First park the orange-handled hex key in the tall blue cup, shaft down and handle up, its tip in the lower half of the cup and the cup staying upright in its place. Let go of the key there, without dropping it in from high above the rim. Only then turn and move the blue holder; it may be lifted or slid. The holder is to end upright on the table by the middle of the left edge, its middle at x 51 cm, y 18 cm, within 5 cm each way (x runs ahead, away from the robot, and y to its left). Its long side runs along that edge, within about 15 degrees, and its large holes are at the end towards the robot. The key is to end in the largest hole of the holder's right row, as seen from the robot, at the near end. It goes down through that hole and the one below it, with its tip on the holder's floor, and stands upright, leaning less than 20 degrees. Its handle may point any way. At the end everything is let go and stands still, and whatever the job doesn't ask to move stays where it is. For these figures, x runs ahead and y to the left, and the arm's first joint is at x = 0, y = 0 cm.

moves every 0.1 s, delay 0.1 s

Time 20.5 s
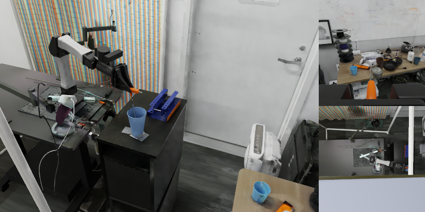C535 R471661500580514441441500420016

R497500501490501488490
R497494502491501489490
R498496501492501490490
R500495499491501490490
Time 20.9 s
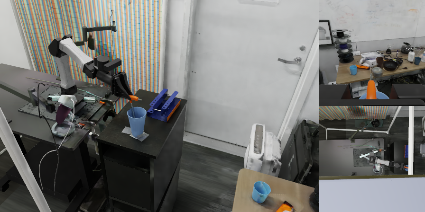C535 R470669501580509441441500420016

R500491499492501491490
R501500499494501493490
R502504498495501494490
R502509498495501495490
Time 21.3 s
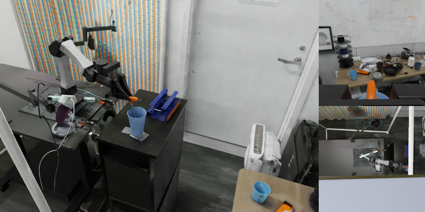C535 R470671501580501441441501420016

R502507498497501497490
R502503498497501497490
R501498498496501496490
R501499499496501496490
